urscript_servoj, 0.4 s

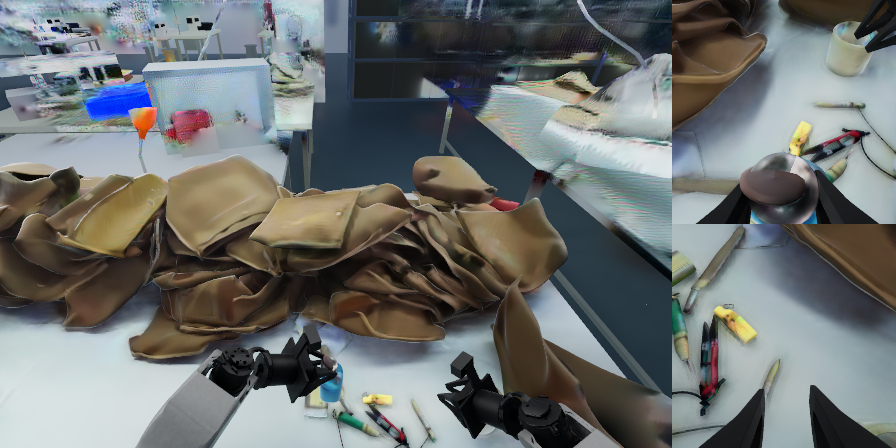R joints 5 -38 20 106 -19 -34 18, 526 -181 133, 60 48 -64, 65 -76 4, 28. L joints 9 33 -26 -97 12 22 46, 556 74 182, 33 -80 -50, -92 -38 0, 37. Torso joints -249. Base. Camera 153 59 840, 82 -1 -58, -1 -100 0
servoj([0.0929, -0.6606, 0.3410, 1.8503, -0.3321, -0.5909, 0.3180]) # right
rq_move(177) # right
servoj([0.1616, 0.5750, -0.4590, -1.6934, 0.2069, 0.3890, 0.8052]) # left
rq_move(151) # left
set_torso([-0.249])
set_base([0.000, 0.000, 0.0000])

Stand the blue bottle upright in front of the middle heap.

servoj([-0.0166, -0.6913, 0.4334, 1.8069, -0.3072, -0.6262, 0.4341]) # right
rq_move(155) # right
servoj([0.1402, 0.6309, -0.4143, -1.6680, 0.2378, 0.3301, 0.8483]) # left
rq_move(180) # left
set_base([0.000, 0.000, -0.0009])
